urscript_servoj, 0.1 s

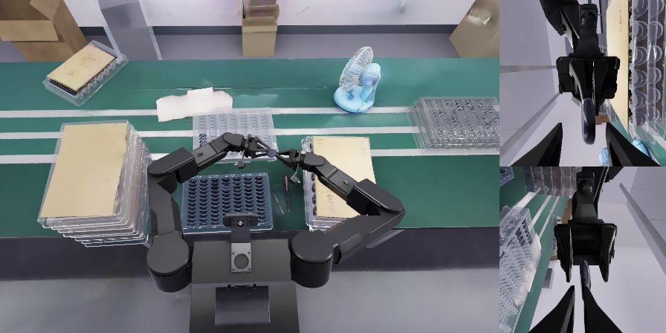R joints -56 57 80 -92 24 -20 -34, 456 -159 289, 30 95 0, -8 3 100, 8. L joints 69 -15 -90 64 -19 18 55, 469 -118 297, -30 -95 0, 9 -3 -100, 38. Camera -145 -7 1360, 46 -3 -89, -4 -100 1
servoj([-0.9761, 0.9894, 1.3970, -1.6133, 0.4224, -0.3570, -0.5980]) # right
rq_move(235) # right
servoj([1.2074, -0.2564, -1.5761, 1.1182, -0.3308, 0.3126, 0.9594]) # left
rq_move(159) # left

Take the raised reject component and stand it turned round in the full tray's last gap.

rq_move(247) # right
servoj([1.2049, -0.2518, -1.5777, 1.1098, -0.3376, 0.3168, 0.9639]) # left
rq_move(158) # left
